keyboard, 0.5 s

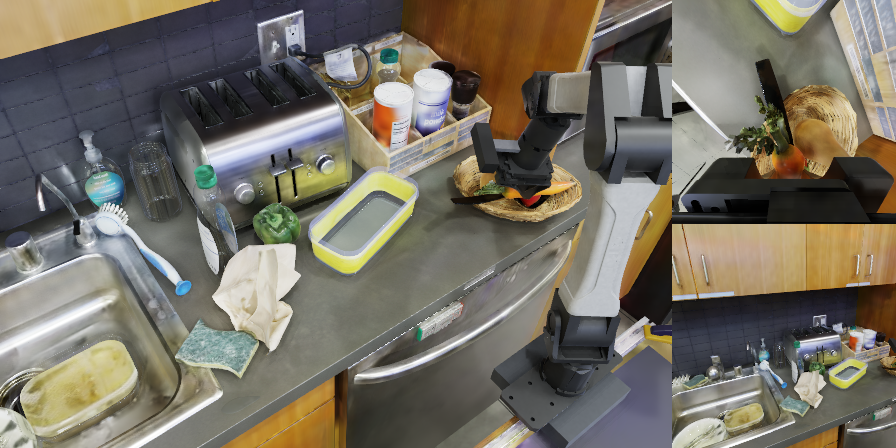R 364 726 822, -16 96 22, -6 -23 97, 29. Camera 799, 0 71 71, 100 0 0

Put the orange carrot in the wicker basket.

> x29
